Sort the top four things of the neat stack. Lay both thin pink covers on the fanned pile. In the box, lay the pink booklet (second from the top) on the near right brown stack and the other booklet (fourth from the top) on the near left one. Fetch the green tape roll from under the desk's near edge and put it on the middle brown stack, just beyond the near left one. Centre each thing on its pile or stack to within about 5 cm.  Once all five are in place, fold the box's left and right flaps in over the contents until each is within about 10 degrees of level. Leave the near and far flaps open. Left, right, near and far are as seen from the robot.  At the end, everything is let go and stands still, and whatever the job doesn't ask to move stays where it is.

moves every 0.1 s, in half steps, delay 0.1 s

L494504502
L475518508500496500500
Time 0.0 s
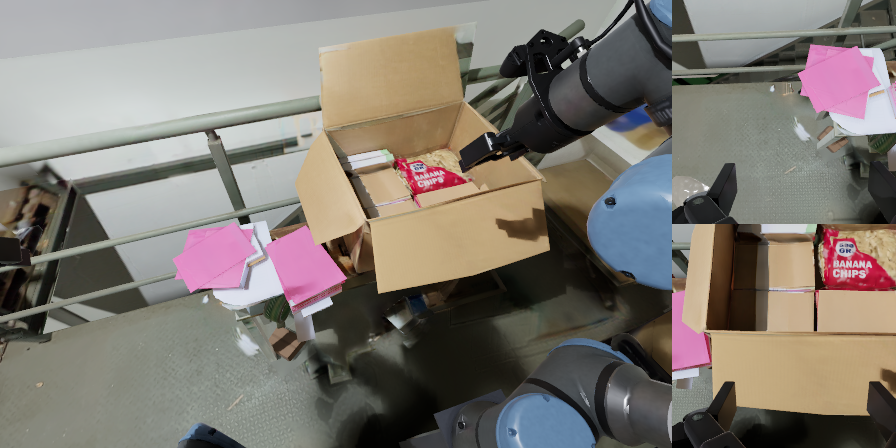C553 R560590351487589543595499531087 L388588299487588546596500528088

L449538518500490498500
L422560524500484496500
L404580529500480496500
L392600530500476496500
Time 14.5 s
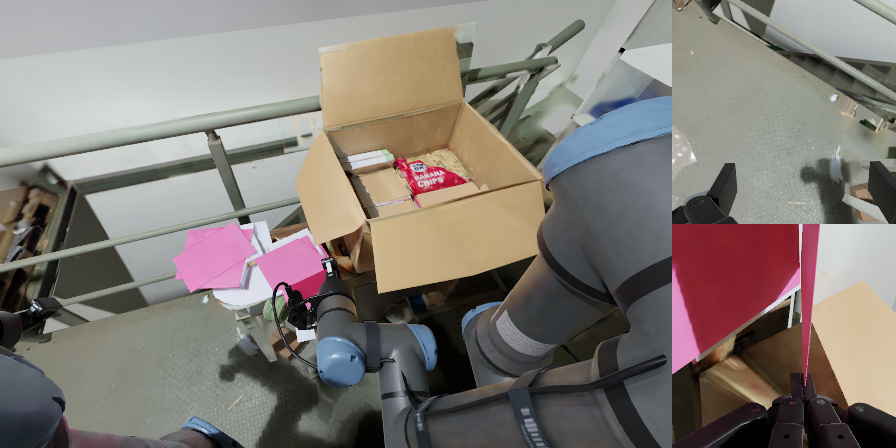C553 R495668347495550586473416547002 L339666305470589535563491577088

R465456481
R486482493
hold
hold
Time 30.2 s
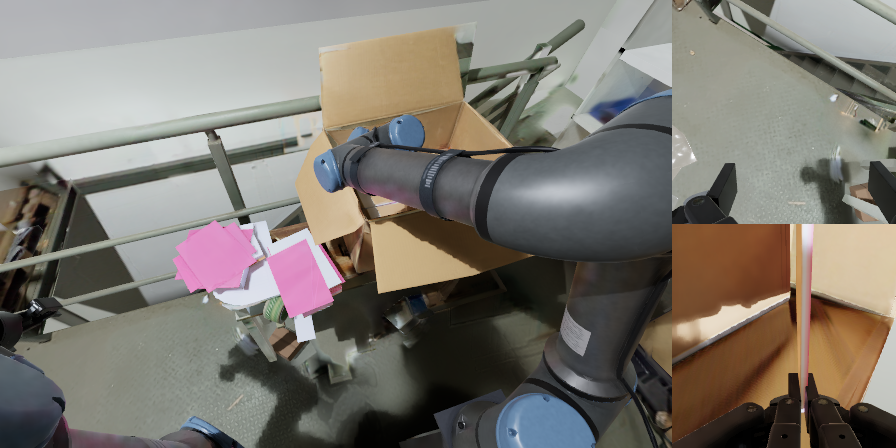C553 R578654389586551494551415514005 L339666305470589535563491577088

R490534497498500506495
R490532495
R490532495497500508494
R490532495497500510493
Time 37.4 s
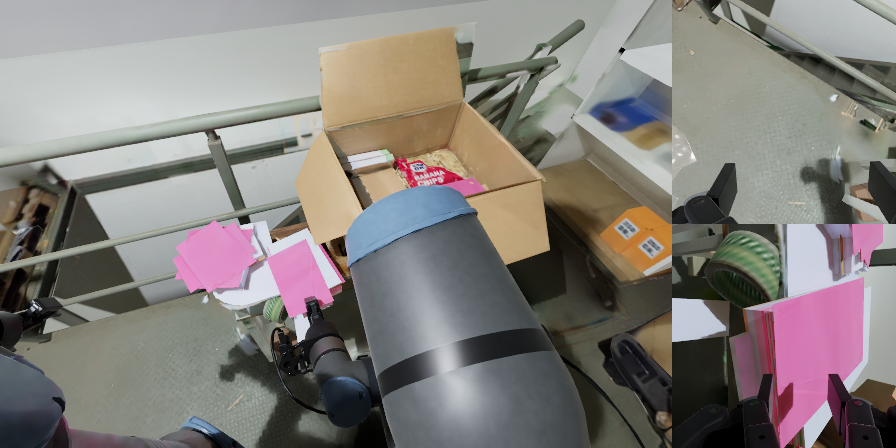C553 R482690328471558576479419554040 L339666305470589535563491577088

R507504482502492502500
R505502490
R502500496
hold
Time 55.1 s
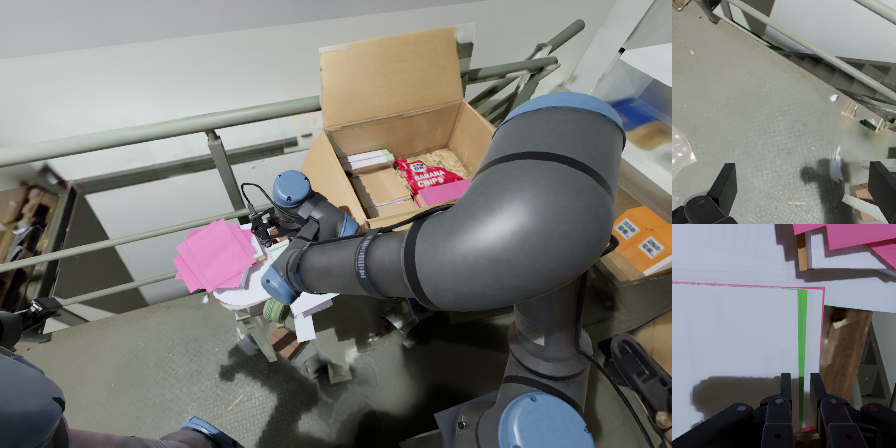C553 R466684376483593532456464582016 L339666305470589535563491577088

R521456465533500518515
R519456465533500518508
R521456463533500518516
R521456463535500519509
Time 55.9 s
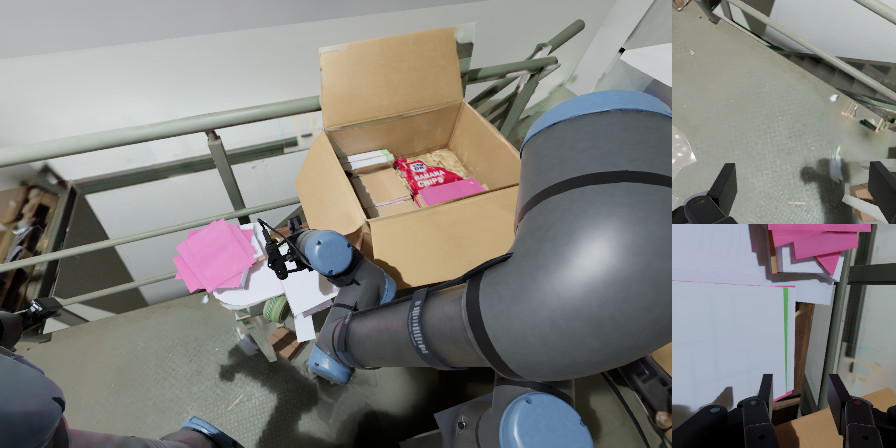C553 R471673367468575558465434566040 L339666305470589535563491577088

hold
hold
R506510478
R521530429498502498500
R545550371
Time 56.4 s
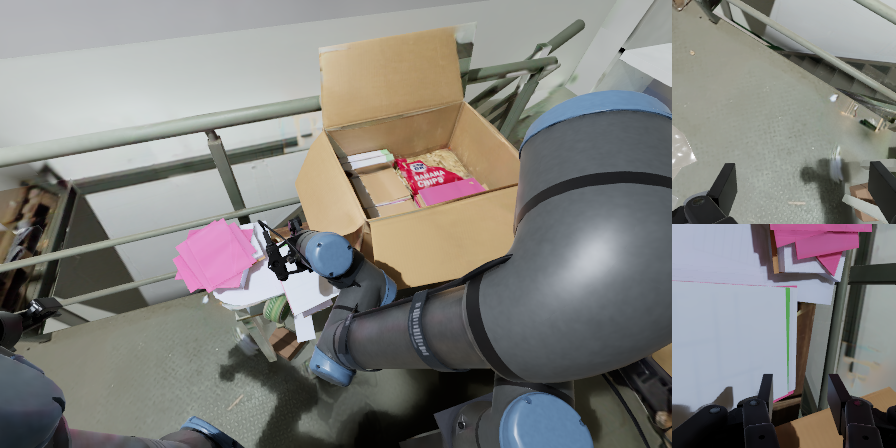C553 R474676359470576558464435567040 L339666305470589535563491577088

R572558339
R591552346
R593536380
R567518429
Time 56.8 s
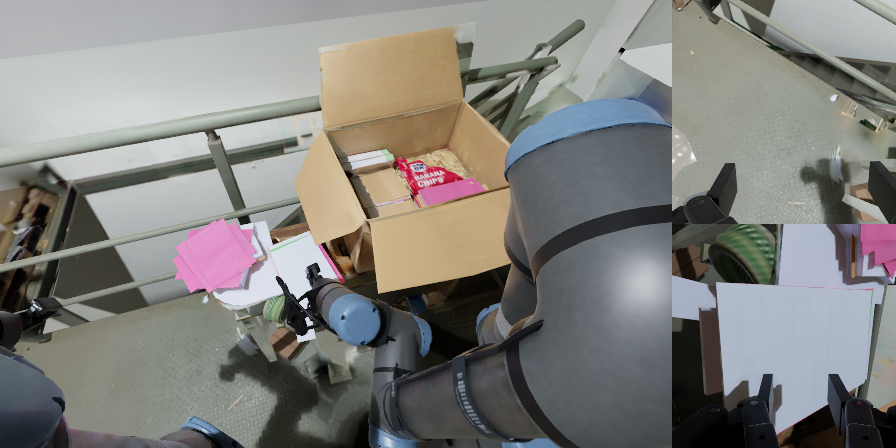C553 R489685334470576558464435567040 L339666305470589535563491577088

R532506468
R507500492
hold
hold
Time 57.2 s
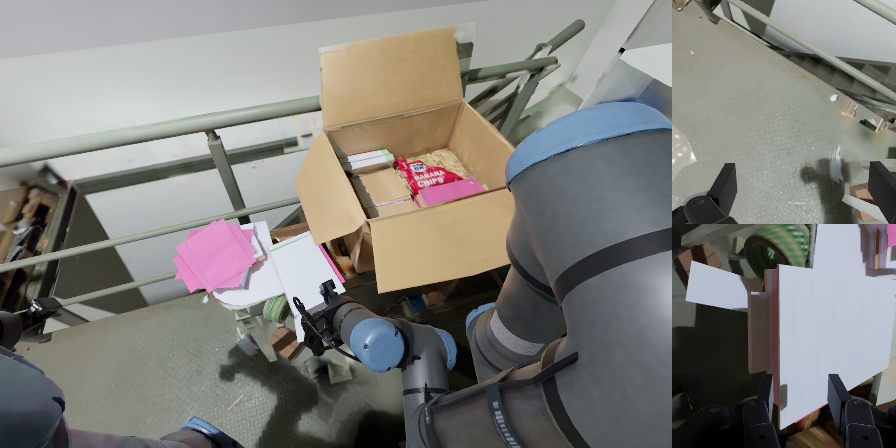C553 R491685332470576558464435567040 L339666305470589535563491577088

hold
R504506506
R507514513
R513522515
R513524515498498498500
R515524515
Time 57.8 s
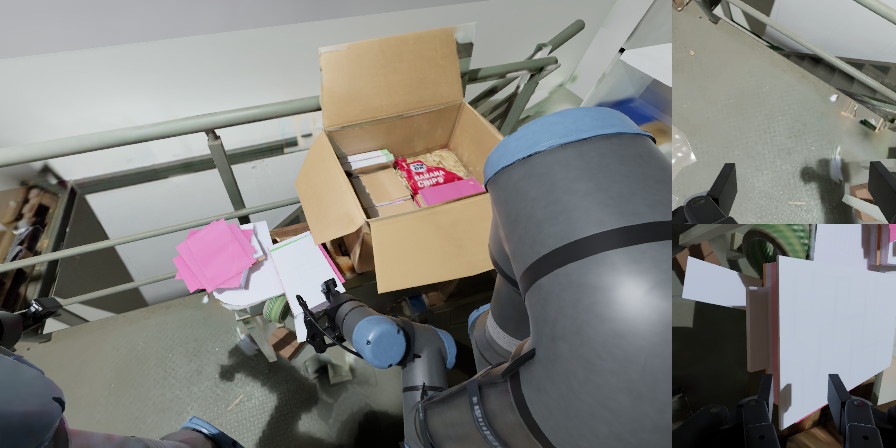C553 R493688334469576558465435567040 L339666305470589535563491577088

R513524515
R513524515498500498500
R513524515
R505520514504500502500
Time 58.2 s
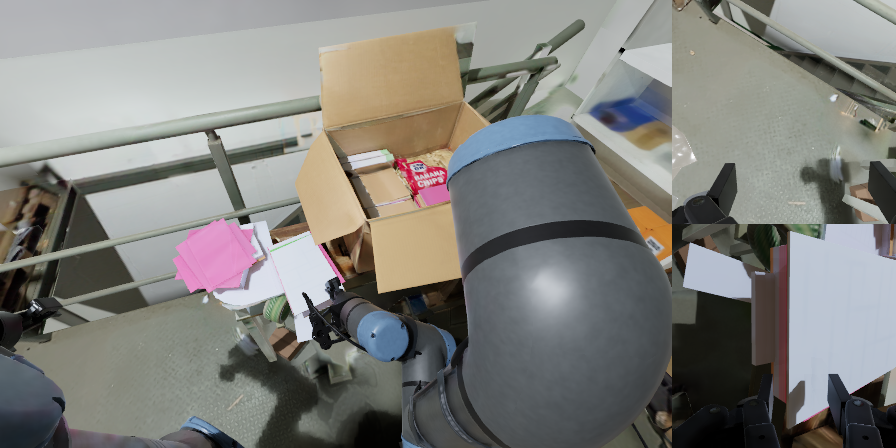C553 R495692337470577556463436568040 L339666305470589535563491577088

R497516514514500507500
R493516514519500509493
R495516514519500509493
R497510508512500505493
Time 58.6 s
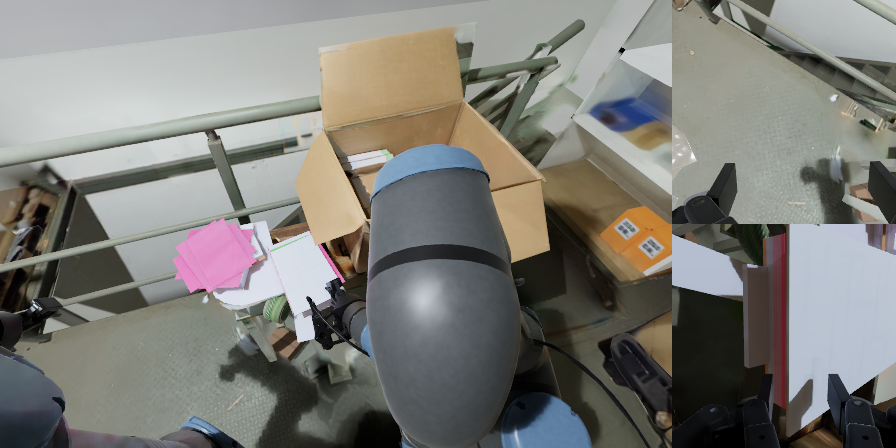C553 R494695339466569564468428561033 L339666305470589535563491577088

R500506504
R500500500500500500467
R500500500500500500467
R500500500500500500468
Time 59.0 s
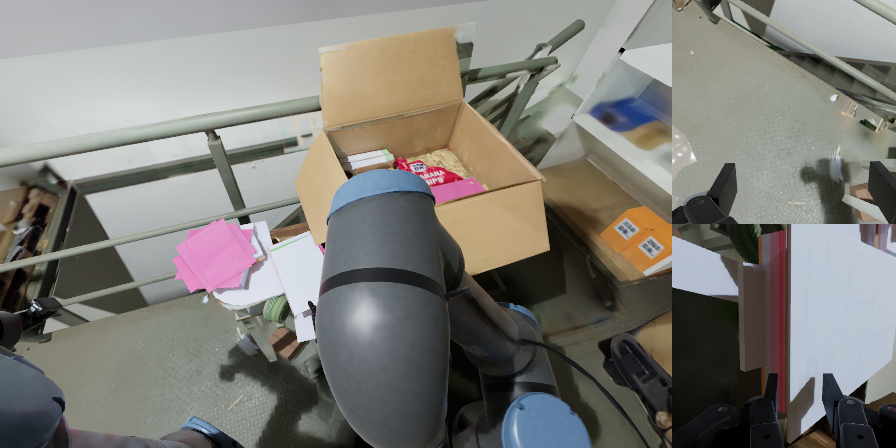C553 R494695340465567565468426560017 L339666305470589535563491577088

R502502500500500500483
R500500500500500500489
R500502500500500500489
R500502500500500500489
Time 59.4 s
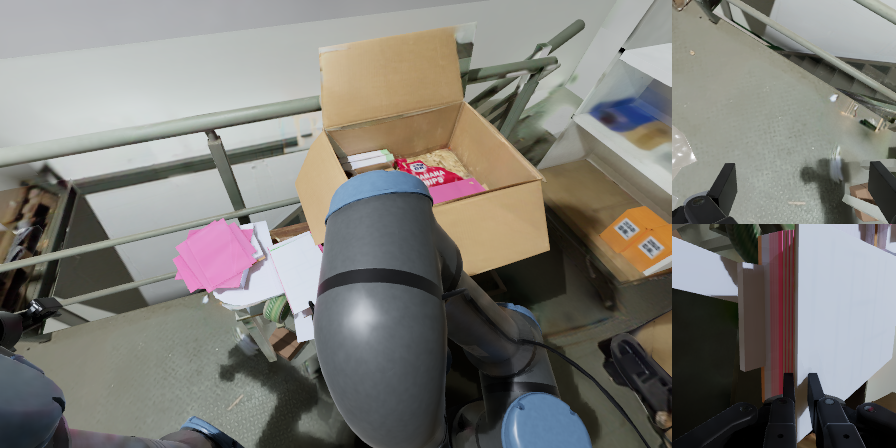C553 R494695340465568565468426560011 L339666305470589535563491577088

hold
hold
hold
hold
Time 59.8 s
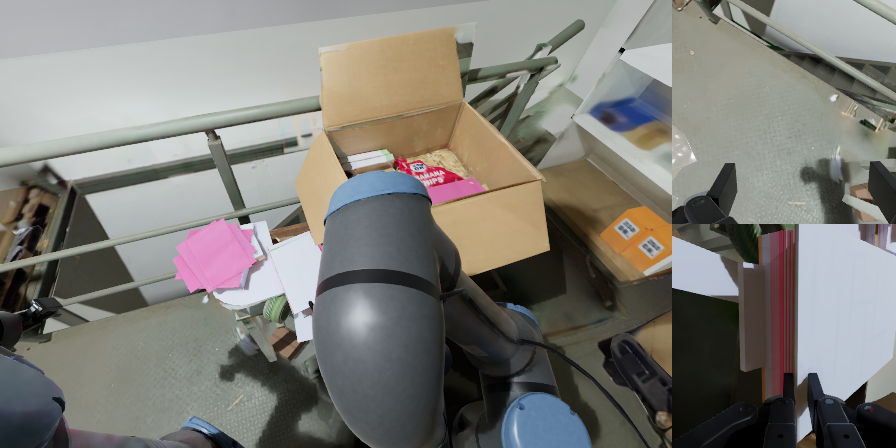C553 R494696340465567565468426560011 L339666305470589535563491577088

R500478500
R500456500
R495420508506500502490
R493402516510500505490
R484388531513500509490
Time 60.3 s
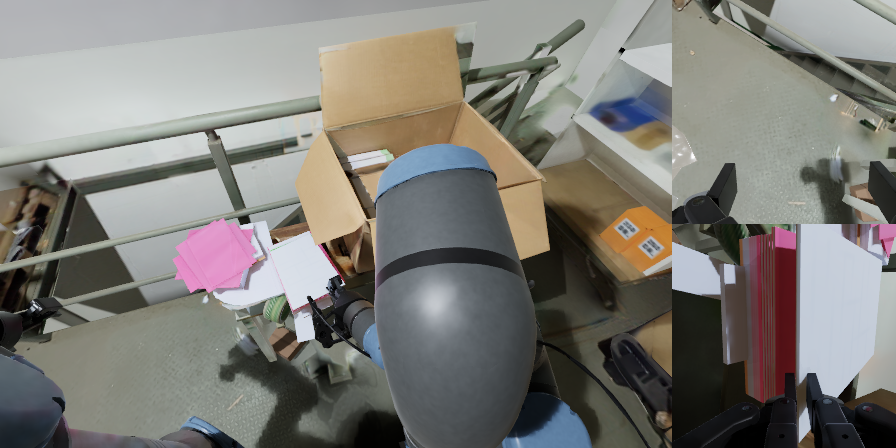C553 R494684341465565567469424557008 L339666305470589535563491577088

R479388541513500509492
R474418526510500507494
R476444504504500502495
R475470486
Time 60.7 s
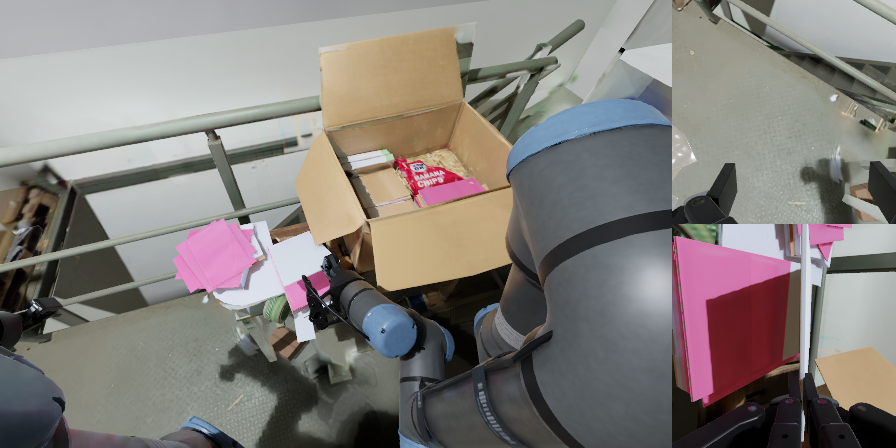C553 R490669345462560571472420553003 L339666305470589535563491577088

R475470486500496500500
R475482486
R475490486502494500497
R463474479
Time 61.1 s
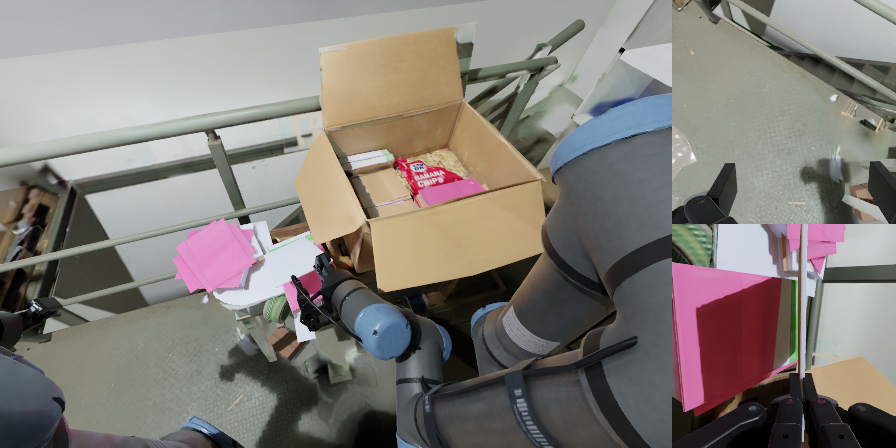C553 R485665343461560570470420552003 L339666305470589535563491577088

R454452473
R482414497496496502497
R520398526494490500497
R554390552490480495497
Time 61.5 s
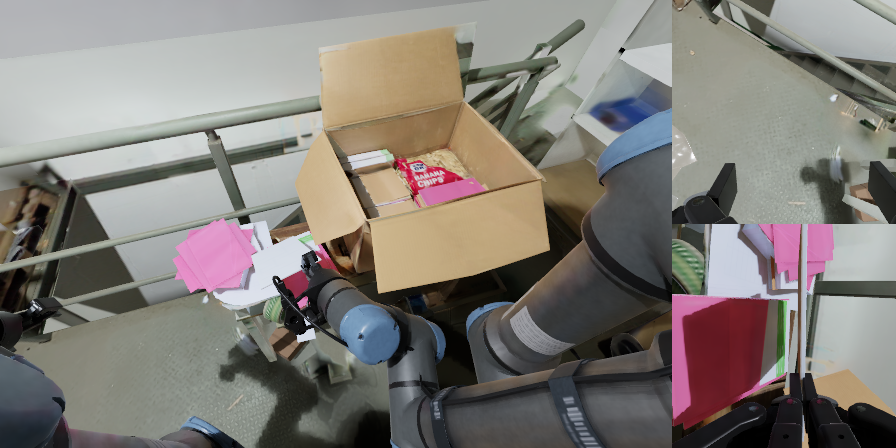C553 R482653342459561567468421552003 L339666305470589535563491577088

R558396554487472491497
R564400561485468489497
R566402561485468489497
R566404563489468489497
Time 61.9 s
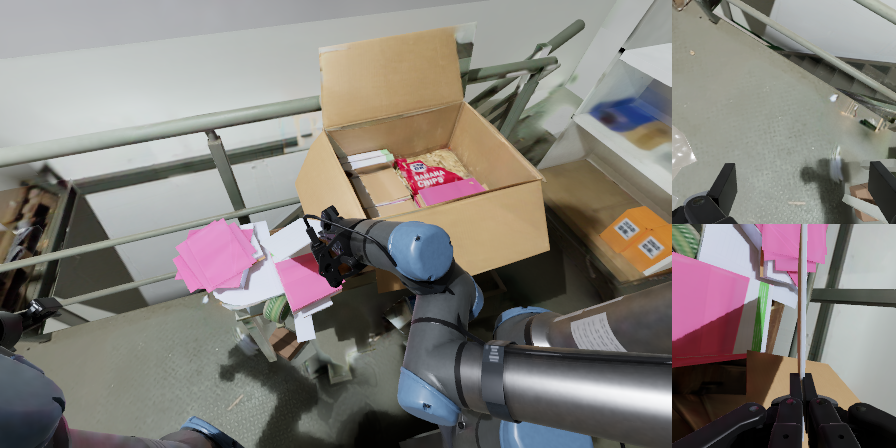C553 R493635353452570553453428552003 L339666305470589535563491577088

R568404563489468489497
R568406563491466489497
R570406563491466489497
R567408565493468489497
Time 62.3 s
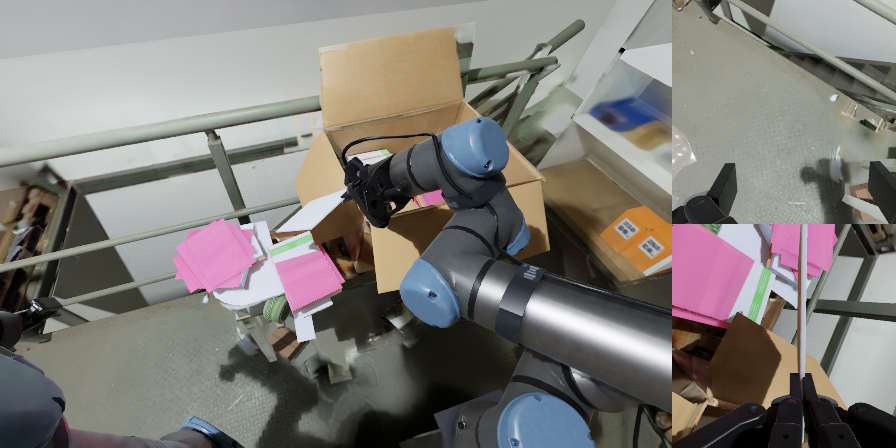C553 R506618364448577537438436545003 L339666305470589535563491577088

R569408565495468490497
R567408565497468492497
R569408565497466492497
R567408565498468494497
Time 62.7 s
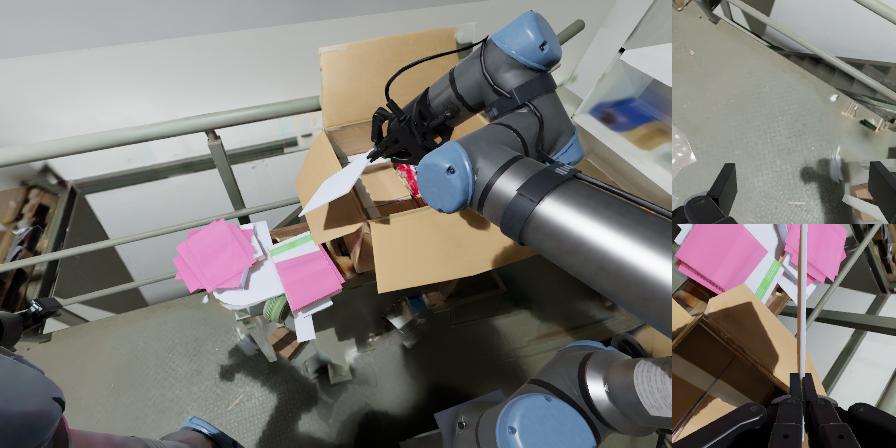C553 R518601376446581523426441533003 L339666305470589535563491577088

R569410565498468494497
R569410565500468498497
R569410567500466498497
R569410567500466500497
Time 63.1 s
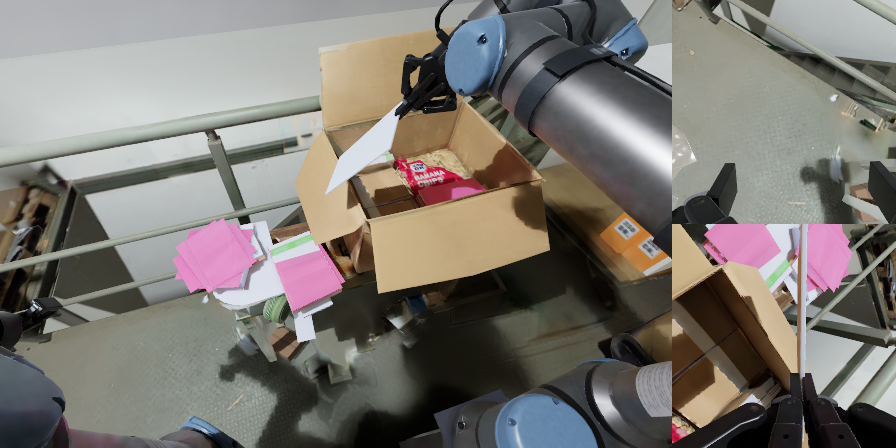C553 R533582389444582510419443515003 L339666305470589535563491577088

R569410567500468500497
R569410565500468502497
R569410565502468500497
R543444543502478500497
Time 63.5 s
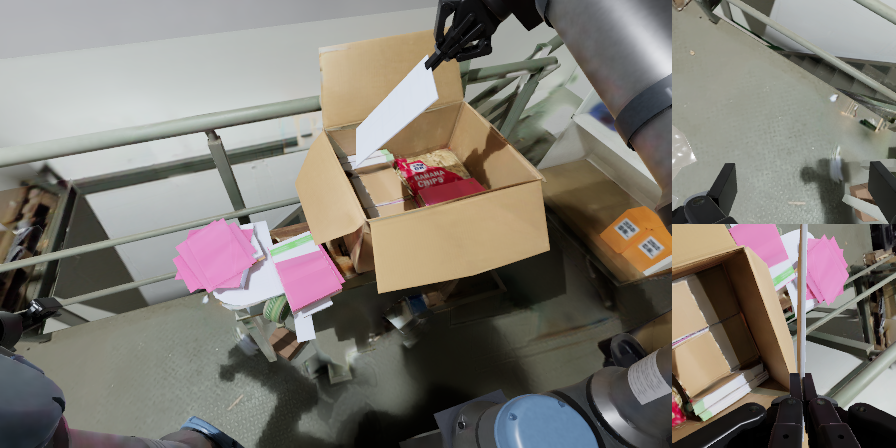C553 R544567399443582499418443500003 L339666305470589535563491577088

R519480519500492500497
hold
hold
hold
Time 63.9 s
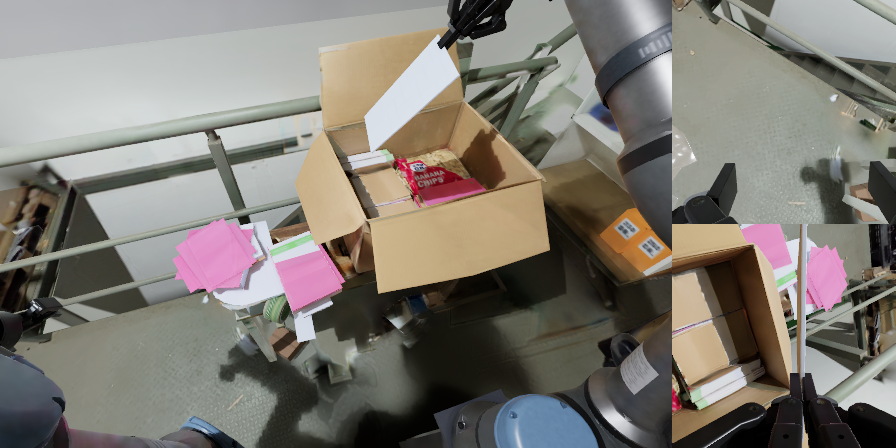C553 R546565401443582497418443497003 L339666305470589535563491577088

hold
R500512506500498500497
R501550520498492504497
R501606536495482508497
R507664549491476513497
R511702547491472517497
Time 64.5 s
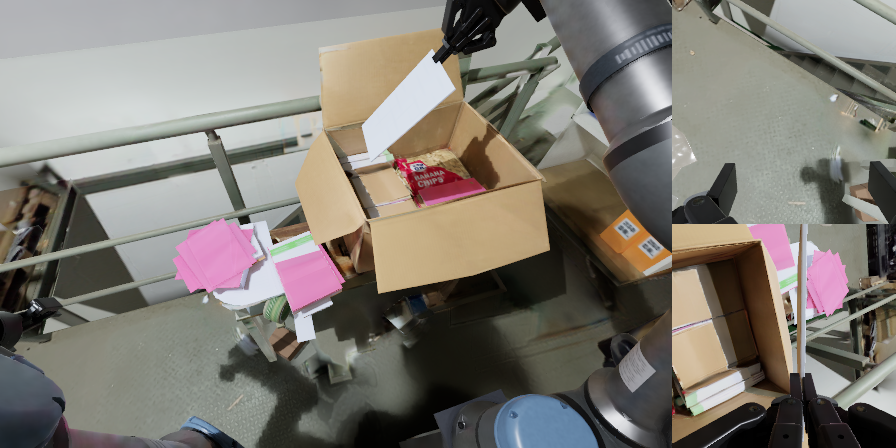C553 R546580407440580490421439491003 L339666305470589535563491577088

R515728539490470521497
R518738523492470525497
R522734508494474530497
R523716492494480530497
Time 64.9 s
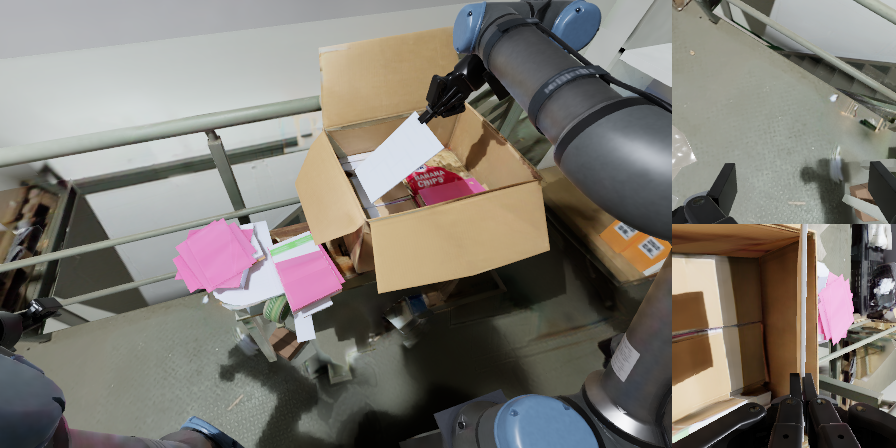C553 R550622412432569475434427481003 L339666305470589535563491577088

R521684481496484526497
R518642477499490520497
R511588483499494514497
R505542492499498508497
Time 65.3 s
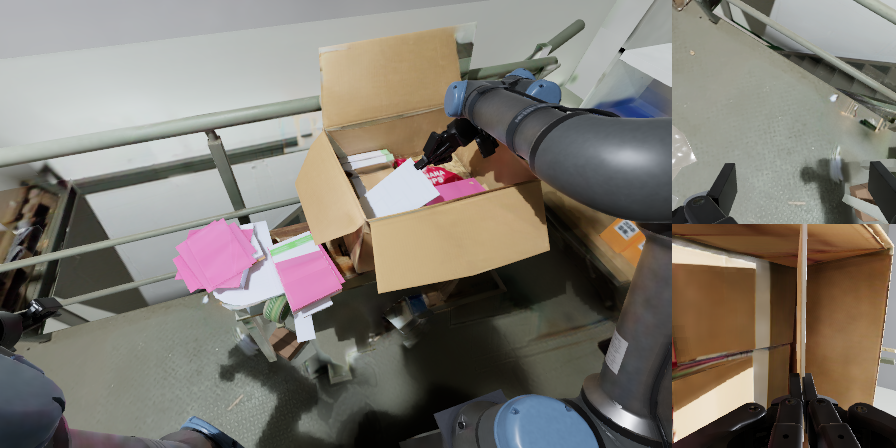C553 R553650408425558468447418478003 L339666305470589535563491577088

R500512500
hold
hold
hold
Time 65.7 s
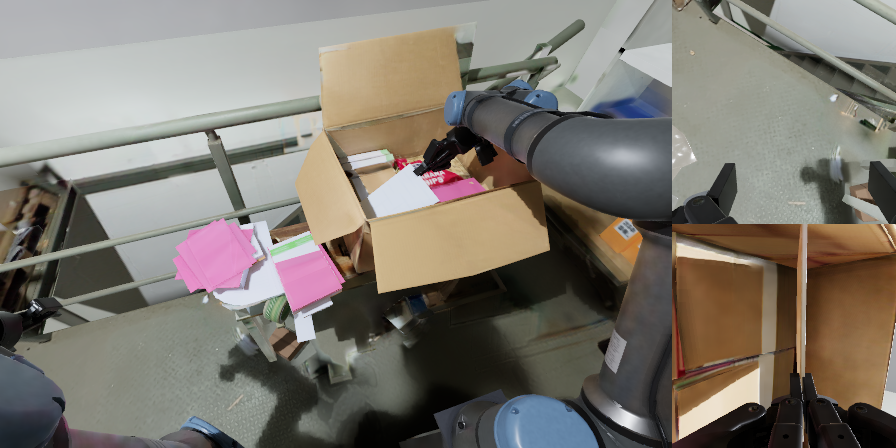C553 R553651408424557468447418478003 L339666305470589535563491577088

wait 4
R502512500500502496497
R504524500502502494497
R508534499503504492497
R508530499503504492497
R508530499503504492497
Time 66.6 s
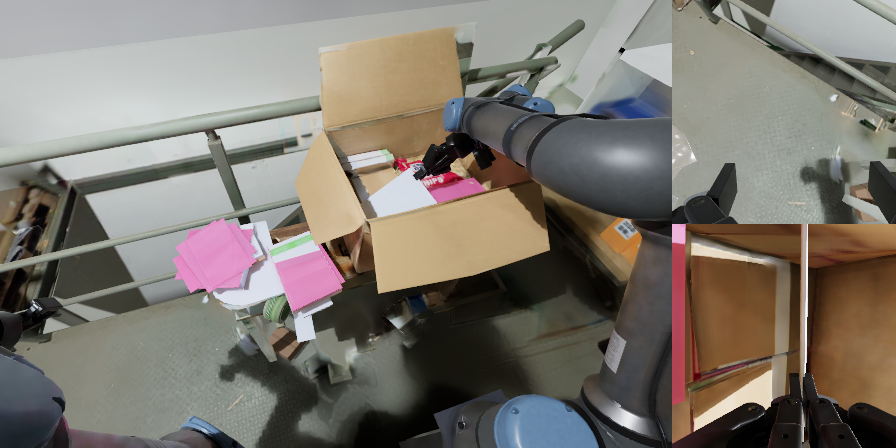C553 R554656408426560470444420478003 L339666305470589535563491577088

R506526500503502492497
R504526498503504492496
R504528498503506492496
R504532496503506492496
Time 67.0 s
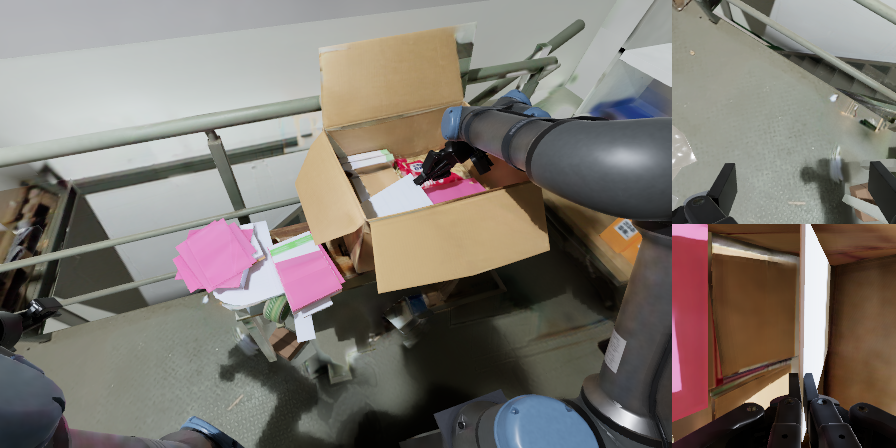C553 R555662408428564473440423479005 L339666305470589535563491577088

R504530496503504492495
R502530496503504490495
R500530494503506490495
R500530494503506490495
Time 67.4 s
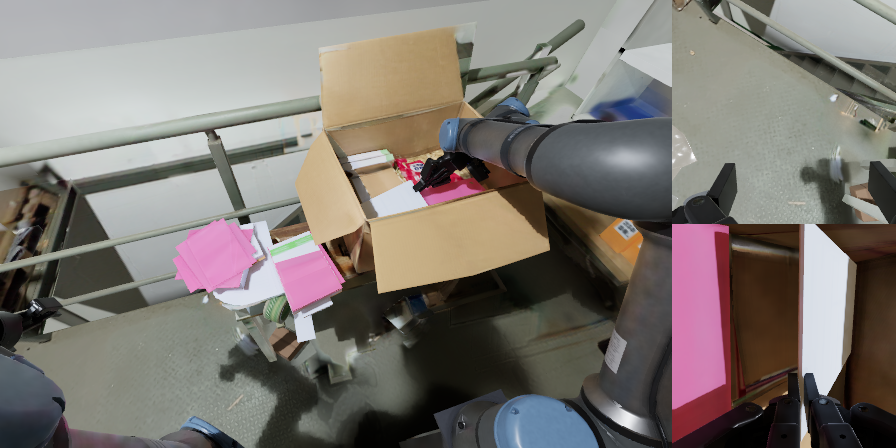C553 R556668407431568476435427479006 L339666305470589535563491577088

R500524494503506492494
R500512498
hold
R502490502500500500514
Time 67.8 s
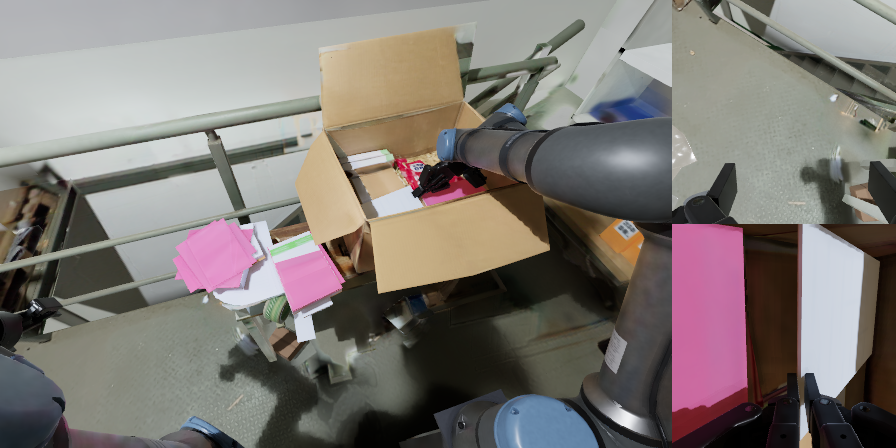C553 R556671407433571479432430480006 L339666305470589535563491577088

R506484502500500500511
R514470505502500500523
R522462508502500500520
R533430512502500500527
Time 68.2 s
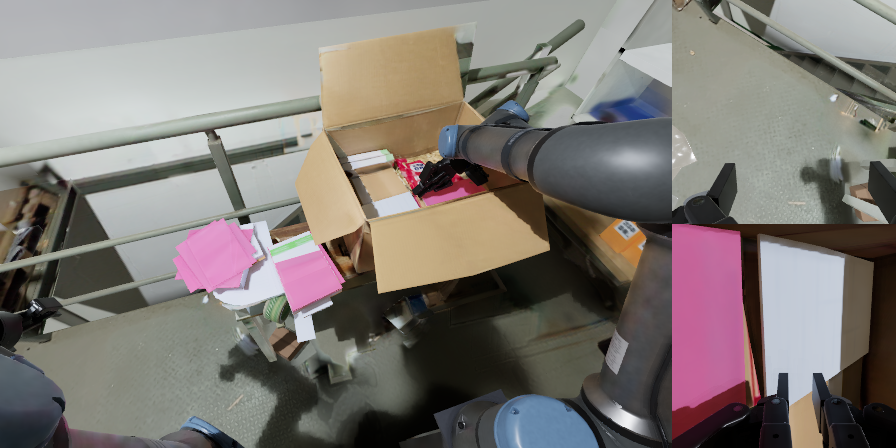C553 R558668407433571479432429480028 L339666305470589535563491577088

R543406515500500500517
R549384518502500500515
R549386518
R544398501500504496460
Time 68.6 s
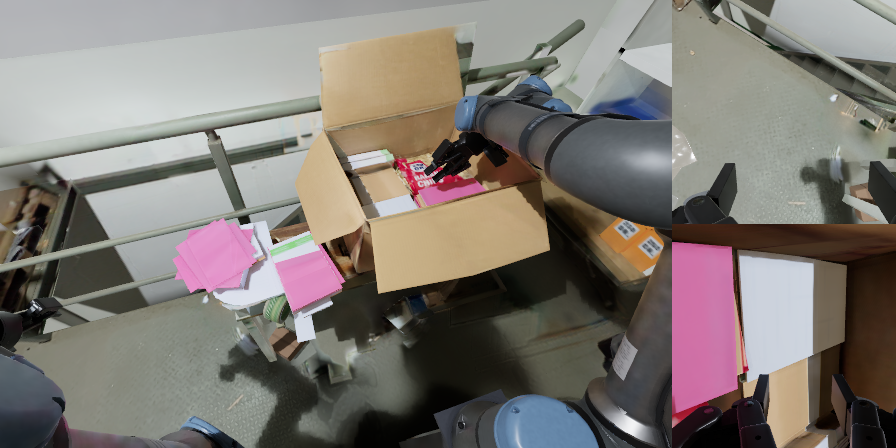C553 R566650410432571479432429480045 L339666305470589535563491577088

R543410487497510492460
R546422471491522485460
R552424472489530481471
R554428468488536477487
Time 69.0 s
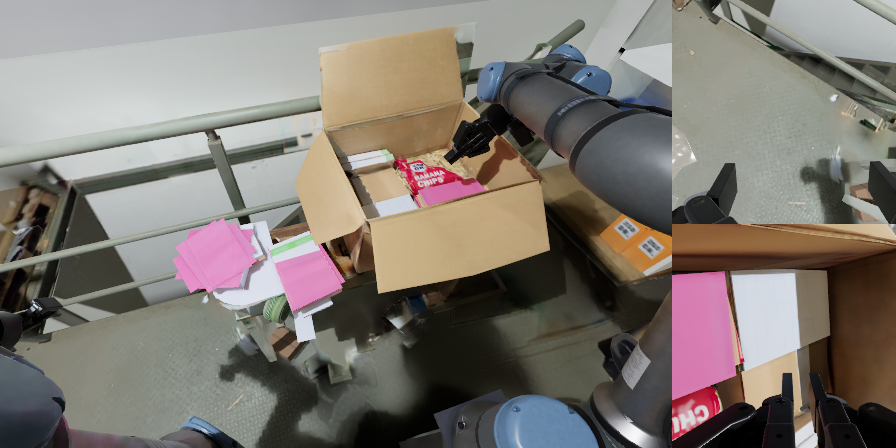C553 R574635407436575483425434492004 L339666305470589535563491577088

R556432468488538477495
R557432466485540479500
R559432464487540481500
R557432464487540483500
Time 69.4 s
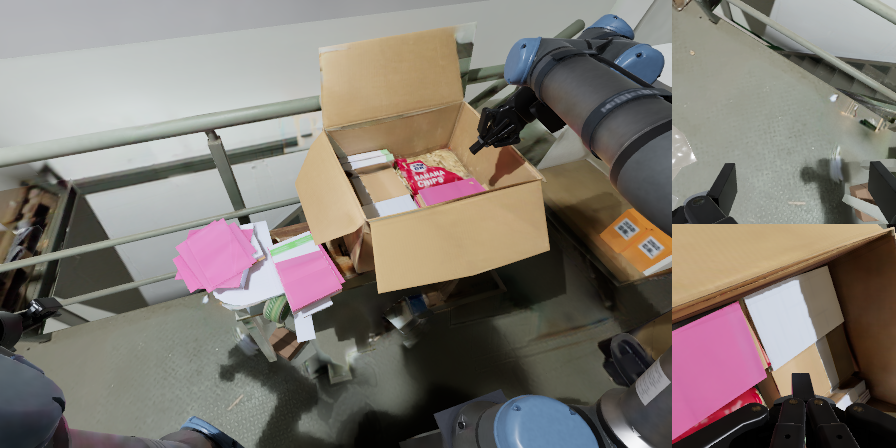C553 R584623401443582491418445516000 L339666305470589535563491577088

R557432464487540483500
R557434464485542487500
R559432466487542489500
R559432466487544491500
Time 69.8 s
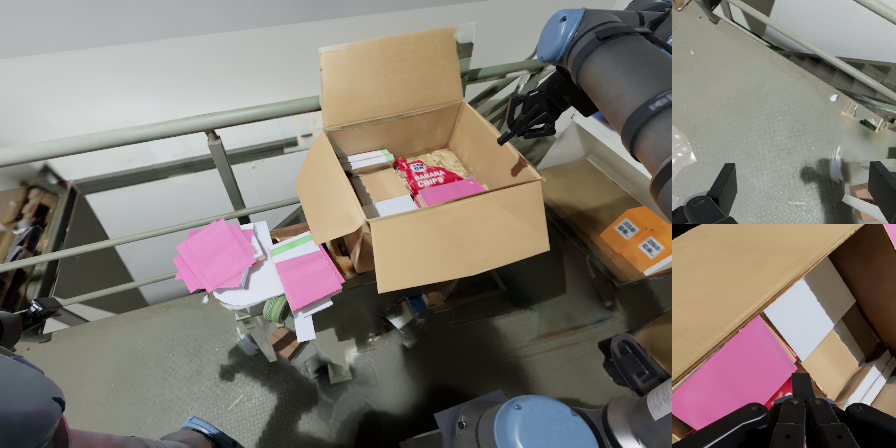C553 R595612395449586497421455542000 L339666305470589535563491577088

R559432466486542493500
R557432464486544497500
R559432464488544499500
R557432464488544503500
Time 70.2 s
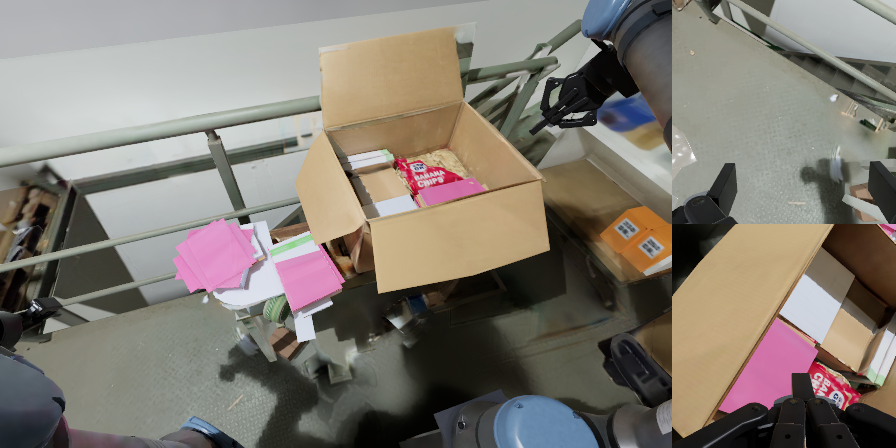C553 R605600389452588503435462566000 L339666305470589535563491577088

R557432464488544503500
R557432464488544505500
R557432464486544503500
R536456479492528503500
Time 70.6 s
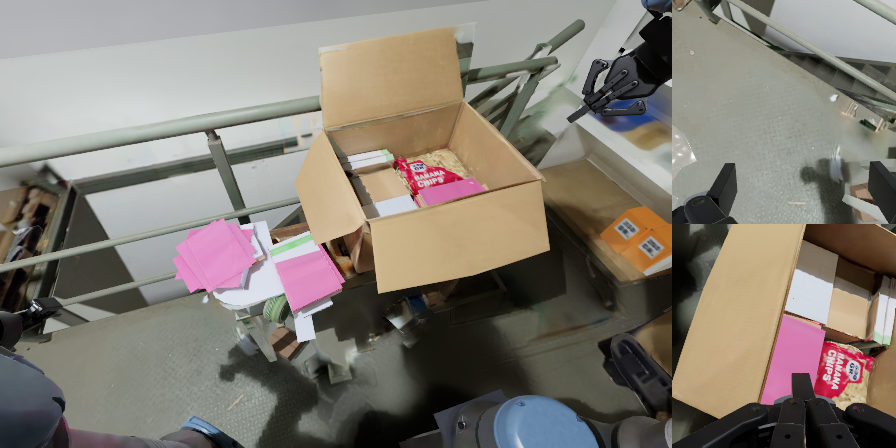C553 R616588382451587509457467584000 L339666305470589535563491577088

R515478491496512502500
hold
hold
hold
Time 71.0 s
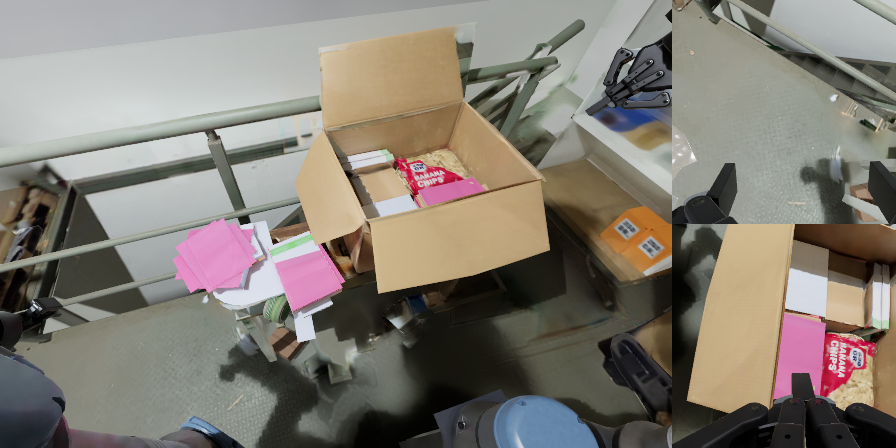C553 R617585381451587510461468587000 L339666305470589535563491577088

hold
R508508505500504502500
R526534522498518506500
R555572544493538516500
R586608560486554525500
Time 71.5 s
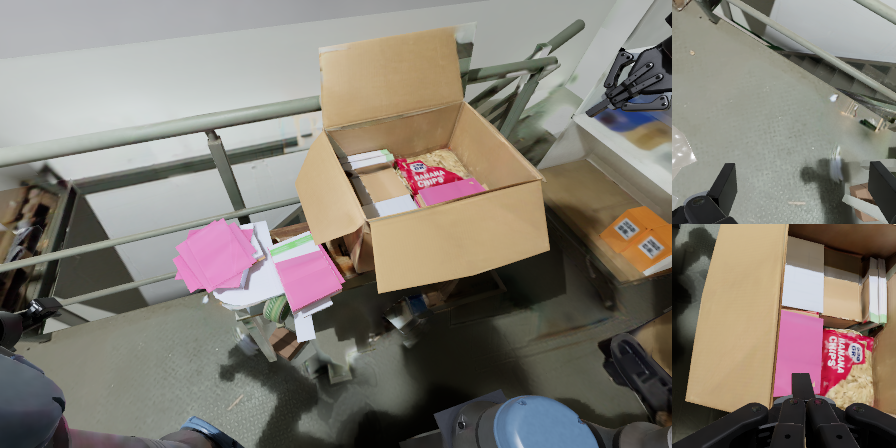C553 R622591385449585514472468590000 L339666305470589535563491577088

R610634562482566533500
R627652551481572537500
R634662534481576541500
R631660516481574543500
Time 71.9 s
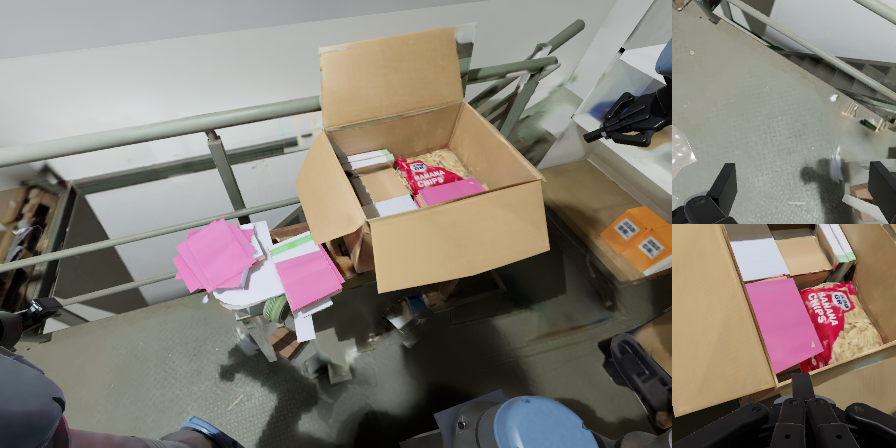C553 R643617394441575530520478595000 L339666305470589535563491577088

R622650499481568543500
R603630485483558539500
R578600478488544531500
R547562481493526520500
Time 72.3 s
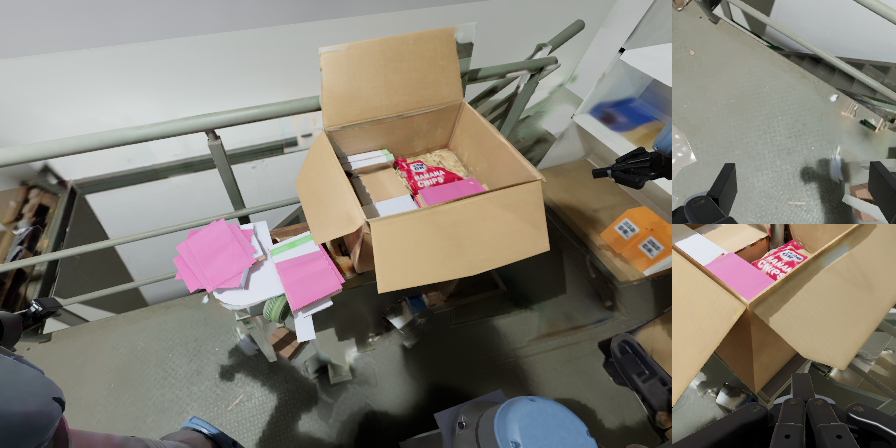C553 R663641393438563546558497582000 L339666305470589535563491577088

R521528491497512510500
R504508498
hold
hold
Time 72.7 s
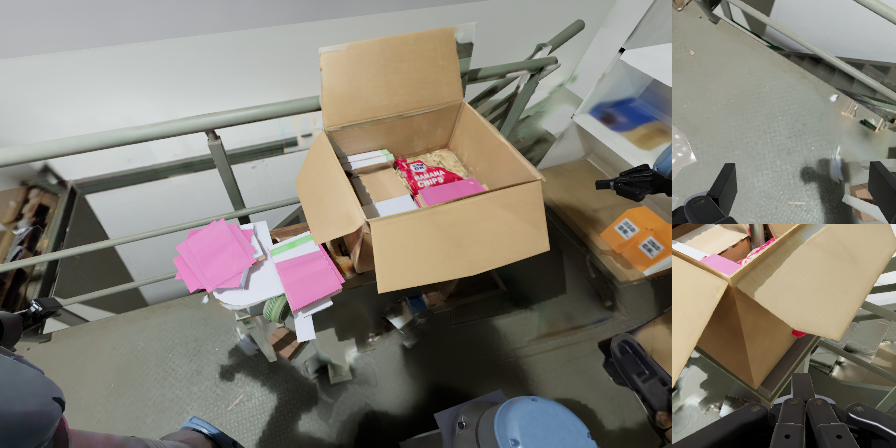C553 R666644392438561549562500579000 L339666305470589535563491577088

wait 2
R500512504
R495546516
R486590531
R473628540
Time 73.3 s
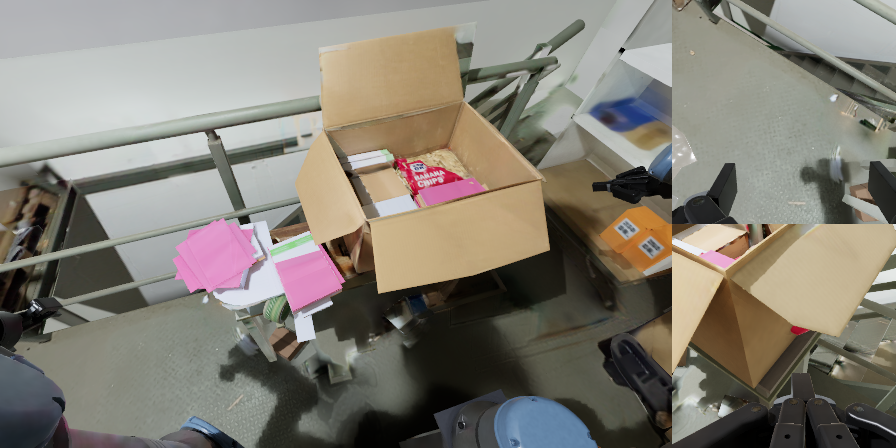C553 R665652394438561549562500578000 L339666305470589535563491577088

R465648542
R457654535
R454640527
R459614515
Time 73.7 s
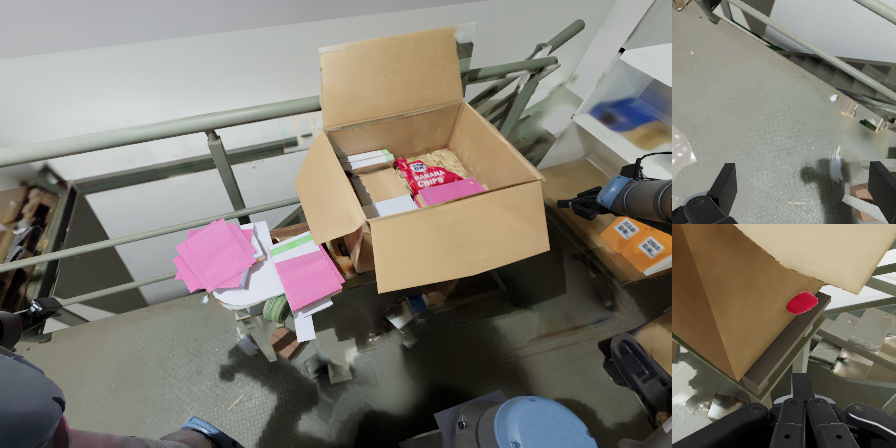C553 R658678401438561549562500578000 L339666305470589535563491577088

R471574508
R486534503
R496508502
hold
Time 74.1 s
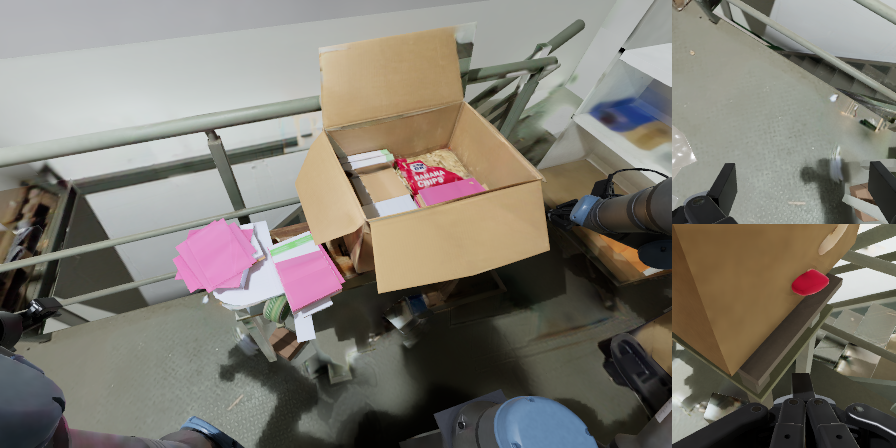C553 R655687402438561549562501578000 L339666305470589535563491577088

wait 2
L502502504502502500500
L509510515502506500500
L520524530504510502500
L537538545504516504500
L552550558506520506500
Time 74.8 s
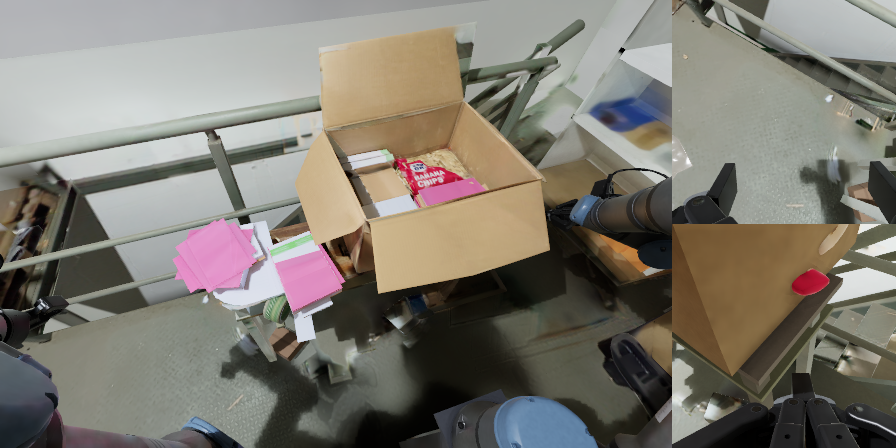C553 R654687402438561549562501579000 L342669310471588538568490573088

L567558567506526506500
L583564572508530507500
L599568573508534507500
L617570573510536507500
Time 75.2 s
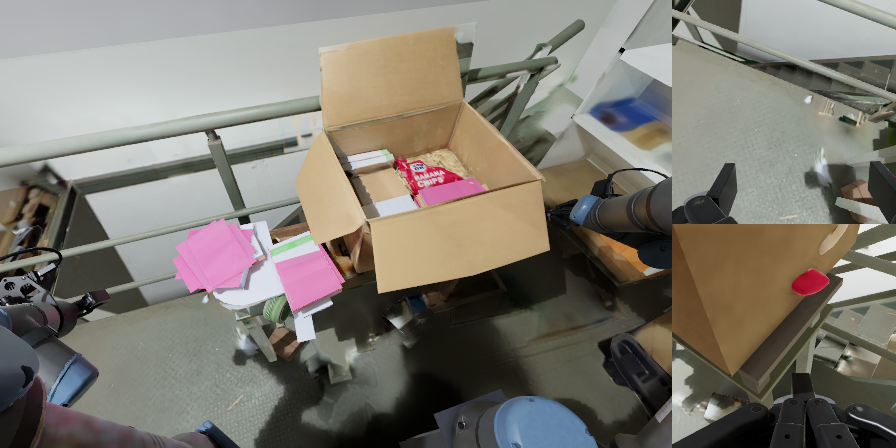C553 R654687402438561549562501579000 L356680322475585547580491559088

L634568566509538509500
L648566557511538509500
L659560546511540509500
L666556534512540507500
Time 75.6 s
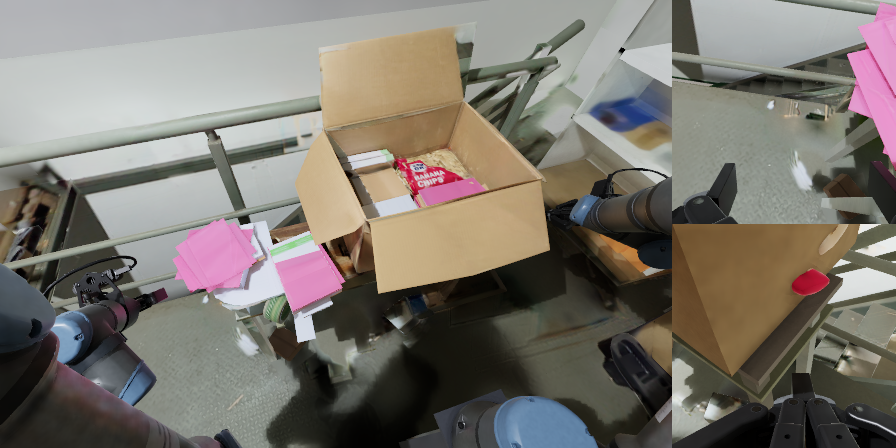C553 R654687402438561549562501579000 L382692333483580558592492538088

L669546520512542507500
L670538506512540507500
L667530492514540507500
L660522481512538507500
